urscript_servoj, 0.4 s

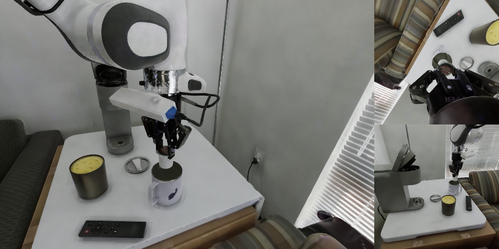R joints 1 44 -7 -88 8 132 -10, 708 -59 167, 0 0 -100, 0 100 0, 36. Camera 408 -302 442, 77 46 -45, 54 -84 5
servoj([0.0172, 0.7639, -0.1236, -1.5383, 0.1324, 2.3088, -0.1757])
rq_move(151)

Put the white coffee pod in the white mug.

servoj([0.0103, 0.8517, -0.1137, -1.4949, 0.1361, 2.3518, -0.1716])
rq_move(255)
